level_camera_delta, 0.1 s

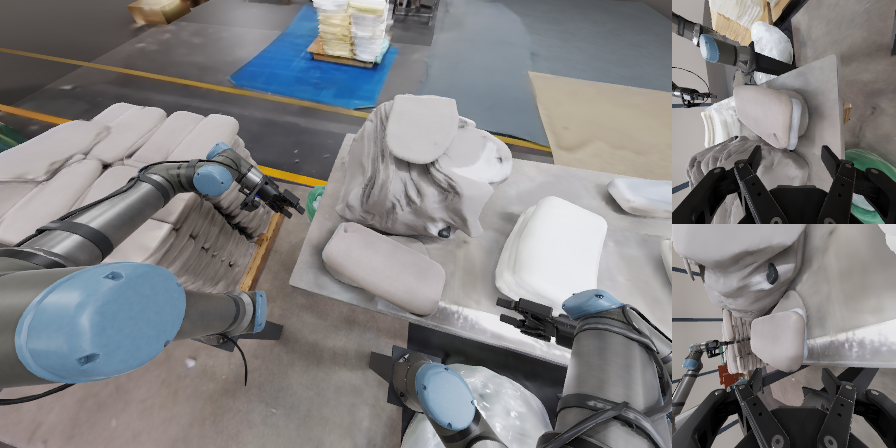R 456 626 83, -65 61 45, 50 79 -35, 88. L -144 632 406, 65 71 -27, -66 71 26, 87. Camera 848, 0 86 50, 100 0 0

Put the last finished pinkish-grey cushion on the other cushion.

R500500500 L430474510501490503500
